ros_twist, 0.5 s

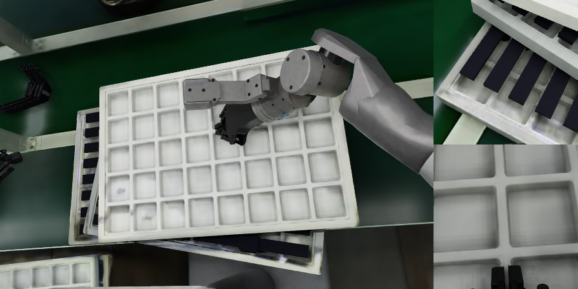R 344 -58 121, 2 71 -71, 100 1 3, 4. L 329 375 157, 41 -67 -62, -85 -52 1, 0. Camera 126 -213 755, 28 24 -93, -4 -96 -26

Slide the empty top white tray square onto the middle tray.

right_twist: {linear: {x: -0.055, y: 0.038, z: -0.006}, angular: {x: 0.00, y: 0.01, z: -0.29}}
right_gripper: {position: 0.000}
left_twist: {linear: {x: 0.000, y: 0.000, z: 0.000}, angular: {x: 0.00, y: 0.00, z: 0.00}}
left_gripper: {position: 0.000}
